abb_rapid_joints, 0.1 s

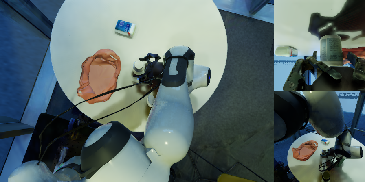R joints -50 50 23 -100 31 112 -139, 543 -114 43, 0 82 -57, -100 1 1, 86. Camera 315 -186 921, 14 4 -99, 30 -95 0
MoveAbsJ [-50.4,50.1,22.9,-100.2,31.1,111.8,-138.6], vmax, fine, tool0;
g_MoveTo 85.8;

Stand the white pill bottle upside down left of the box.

MoveAbsJ [-50.1,50.5,22.9,-100.0,31.0,112.6,-138.8], vmax, fine, tool0;
g_MoveTo 44.6;
